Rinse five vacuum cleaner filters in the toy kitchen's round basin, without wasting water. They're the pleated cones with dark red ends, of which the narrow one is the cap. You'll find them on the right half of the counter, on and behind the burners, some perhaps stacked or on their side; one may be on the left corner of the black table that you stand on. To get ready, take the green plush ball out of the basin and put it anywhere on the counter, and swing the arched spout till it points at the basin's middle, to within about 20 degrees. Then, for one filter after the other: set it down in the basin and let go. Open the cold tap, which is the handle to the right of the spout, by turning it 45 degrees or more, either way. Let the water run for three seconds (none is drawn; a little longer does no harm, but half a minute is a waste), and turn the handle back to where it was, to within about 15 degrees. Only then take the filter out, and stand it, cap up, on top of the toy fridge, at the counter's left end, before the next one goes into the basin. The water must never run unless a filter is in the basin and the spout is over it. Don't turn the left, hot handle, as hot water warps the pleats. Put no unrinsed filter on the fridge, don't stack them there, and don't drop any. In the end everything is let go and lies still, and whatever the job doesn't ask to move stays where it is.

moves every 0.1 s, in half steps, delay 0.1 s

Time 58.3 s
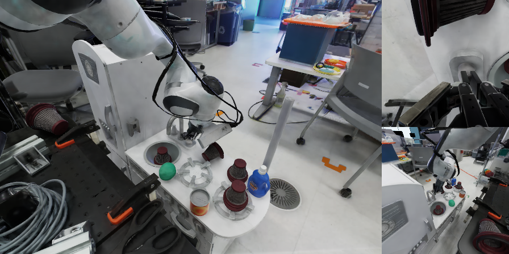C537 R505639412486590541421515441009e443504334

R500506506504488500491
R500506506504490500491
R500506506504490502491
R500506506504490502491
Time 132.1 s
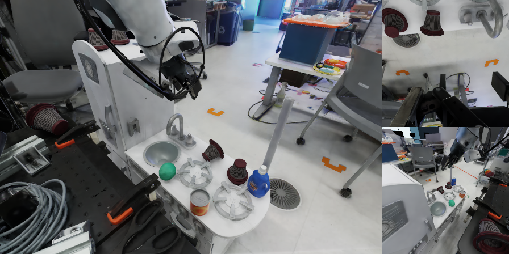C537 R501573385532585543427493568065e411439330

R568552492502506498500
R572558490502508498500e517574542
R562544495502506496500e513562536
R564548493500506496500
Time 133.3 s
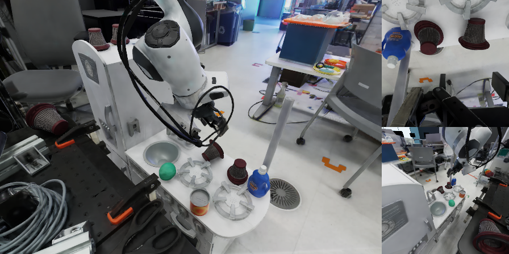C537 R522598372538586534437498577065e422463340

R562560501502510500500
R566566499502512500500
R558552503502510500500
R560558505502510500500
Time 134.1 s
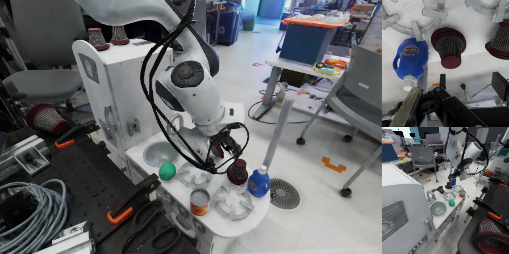C537 R536616367540586530445497583065e432483341

R548550519498508498500
R547542523498508496500
R543538523498506496500
R538532521498506496500
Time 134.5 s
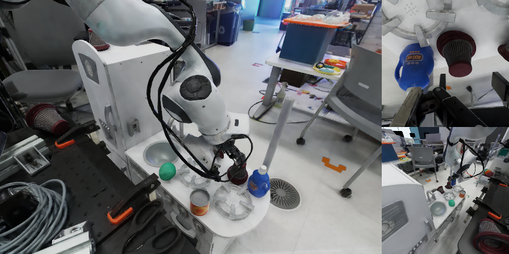C537 R540624367541587528448498585065e435492340

R532524519498504496500
R528518519e526534481
R526514521500504498500e526528481
R526512521
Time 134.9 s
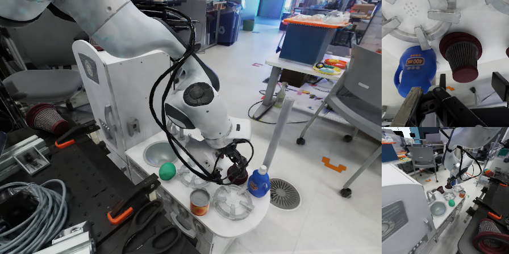C537 R543629368542587526449499586065e437498338

R528510521
R524510519500504496500
R518508518
R514504516e512518490
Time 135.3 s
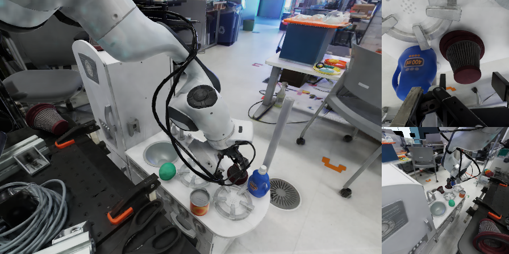C537 R545630369543587525451499587065e440501336

R510502516e510510492
R512498516
R514494514
R514492514
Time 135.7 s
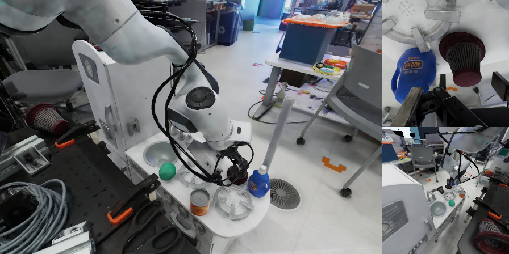C537 R545632369543587525451500587065e441502335

R510494512
R504498508
R500502504
R498504500
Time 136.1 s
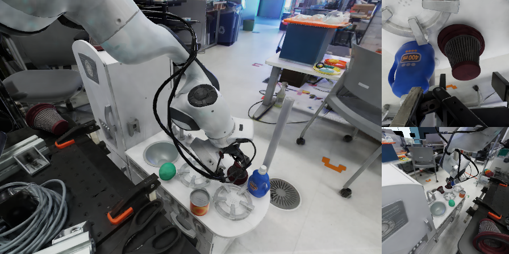C537 R547630371544586525451500587065e441502335

R498504498
hold
hold
hold
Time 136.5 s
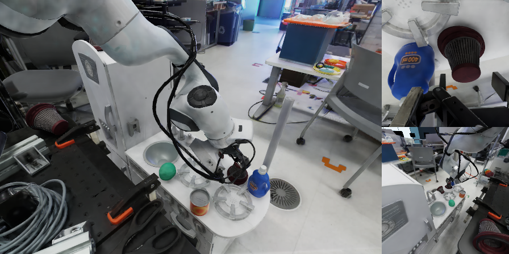C537 R547631371544586525451500587065e441503335

hold
R510516506
R518536512
R530554517
R536568519
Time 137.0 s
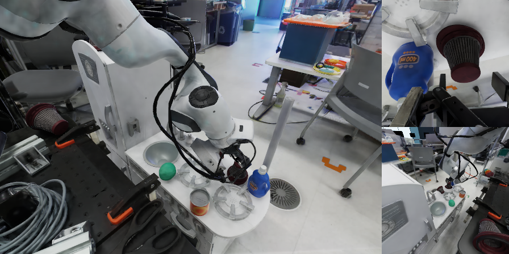C537 R548633372544587525451500587065e442505334

R530558513e521584456
R520546510e519562464
R510524508
R506504510
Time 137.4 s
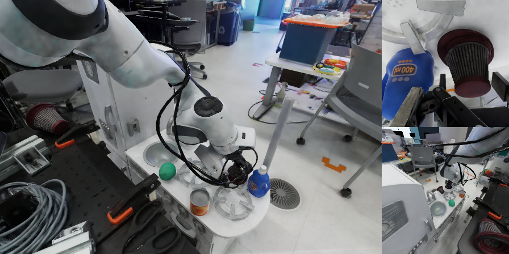C537 R551640373544587523452501588065e444515329

R504494510504498500460
R500490508502498502460
R498490504502498502460
R496490502500498502460e516474500
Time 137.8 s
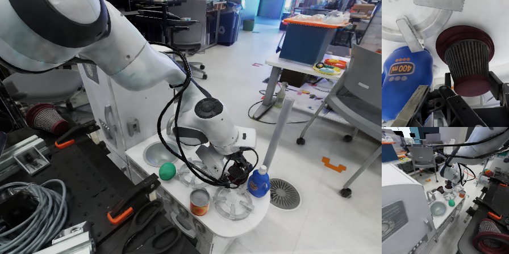C537 R552640374545586524452500588051e445516328

R496486502500498502460e518470500
R496484504500498504460
R498476504500498504460
R496472504
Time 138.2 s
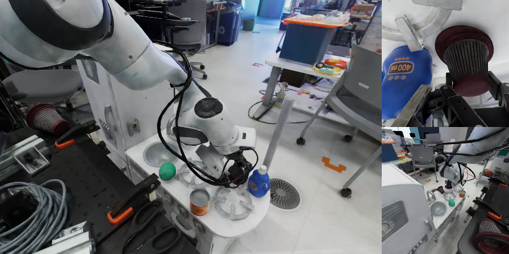C537 R552640374545586525452500588049e447515327

R490454502500490504490
R482438498498484504490
R476416497498476504490
R472396497498470504490
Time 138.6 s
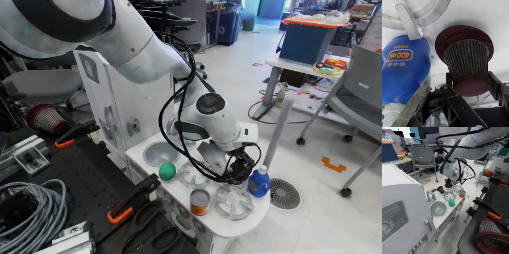C537 R553635375545585527449500586049e448511328

R464384499498466506490e530328503
R454380499500464506490e522322500
R422394504500458508490
R392408508500452510490
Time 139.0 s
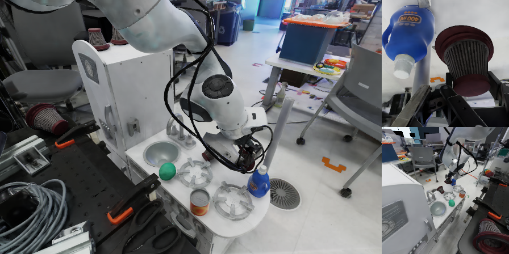C537 R554621376543585531438503578049e452495328

R368440513500452510490
R356464515500454510490
R354482513500458508490
R384488509500468508490
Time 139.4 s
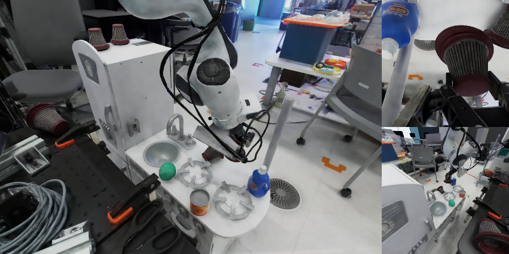C537 R542614379535586539423502564049e452480328

R388488508502468506490
R390486512504466504490
R382484515504464504490
R404480510504472502490
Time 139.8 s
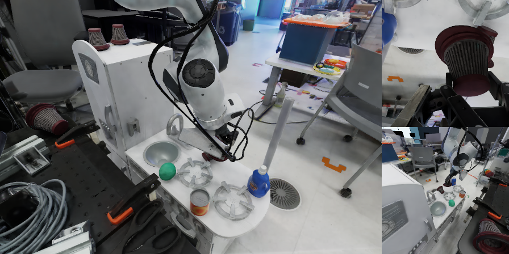C537 R528616381527587542415501552049e449474330

R402478512504472502490
R396478514506470502490
R386478517506466502490
R406478512506472502490e460448511
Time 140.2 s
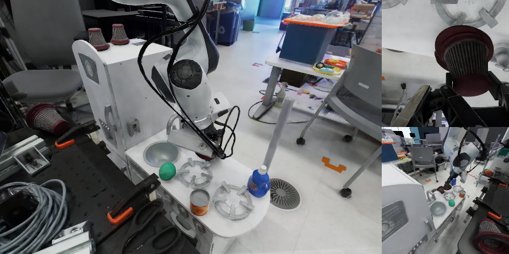C537 R516616383521587545409501541049e445470331

R404478512504472502490e456450511
R402478512506470500490
R394478512506468500490
R414476506506474500490
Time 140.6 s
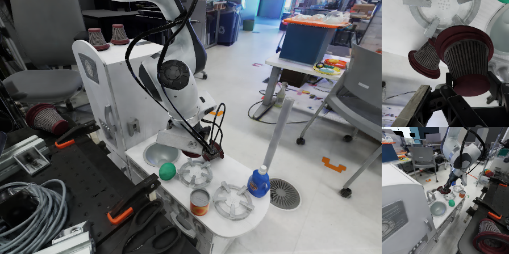C537 R504617386514587547404500528049e441468333

R416482508506474500490
R414488514506470500490
R404496520506466500490
R422492516506474500490
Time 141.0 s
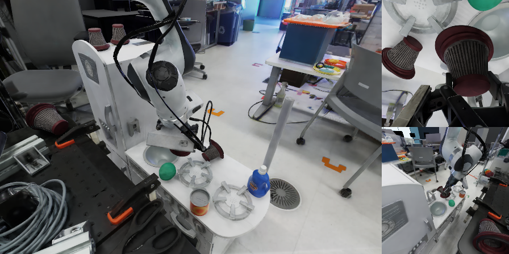C537 R492619389508587549401500515049e437466335

R426506522506472500490
R429520528506468500490
R427536534506464500490
R443534525504472500490e474528521
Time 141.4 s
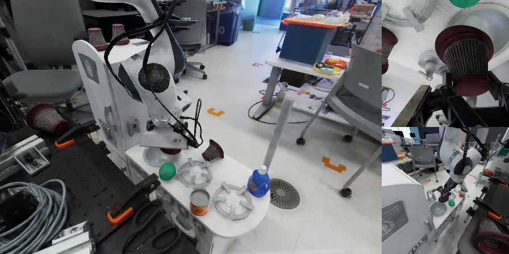C537 R482621393501587550400500502049e434467337

R455550529504474500490e475548525
R463562535504474500490
R475558533504476500490
R485568530504482498490
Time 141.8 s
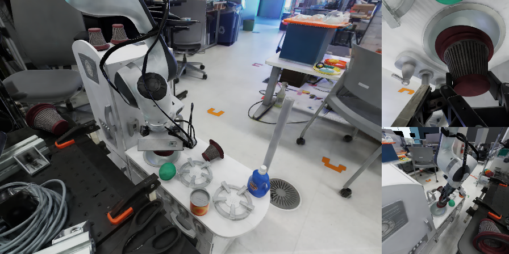C537 R475628397495587550400499491049e432473339

R491572528504488498490
R496554522504490498490
R496554520504492500490
R498548520504494500490
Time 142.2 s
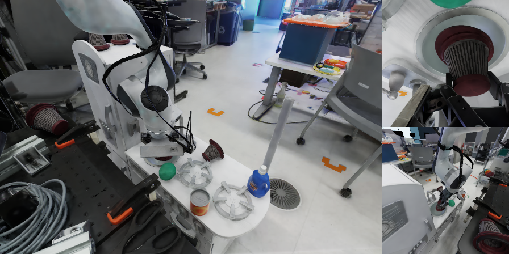C537 R473638400493587549401500486049e432482341

R498544520504496500490
R498538518
R496534516
R496528514
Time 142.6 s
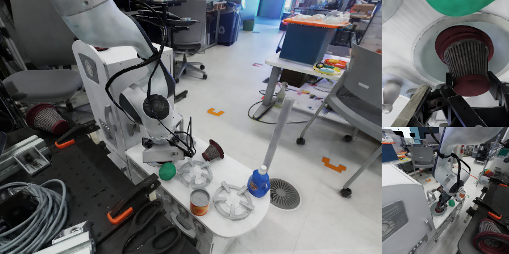C537 R473644401493586550401500485049e432489341

R496522512
R496520512
R496518512
R496518510
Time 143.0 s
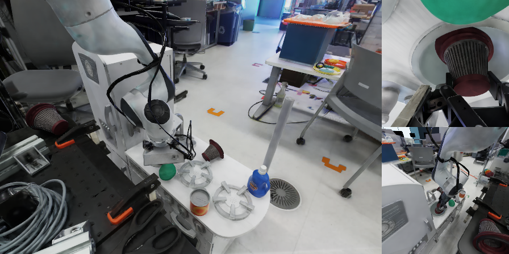C537 R473648402492586550401500485049e432494341

R496516508
R496510506
R496504506
R498500504
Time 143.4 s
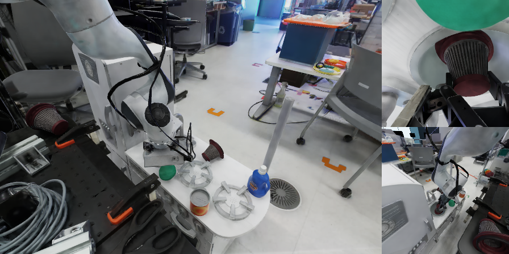C537 R473650403492586550401500485049e431496341

R498498504
R496498502
R496498502
R496500500
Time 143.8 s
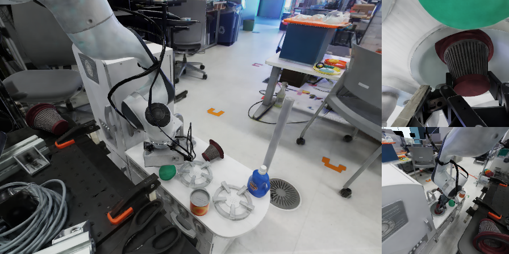C537 R473650404493586551401500485049e431497341

R496500500
hold
hold
hold
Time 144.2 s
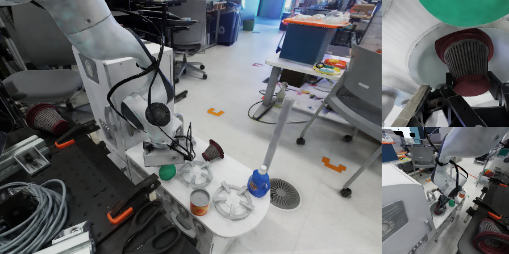C537 R473650404492586550401500484049e430497341

hold
hold
hold
hold
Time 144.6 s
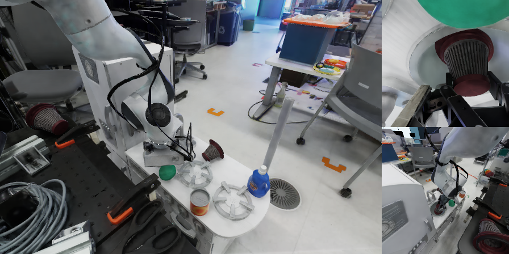C537 R473650404492586551401500484049e430497341

R498506498
R498512498
R498514498
R500512500
R502510504500498500520
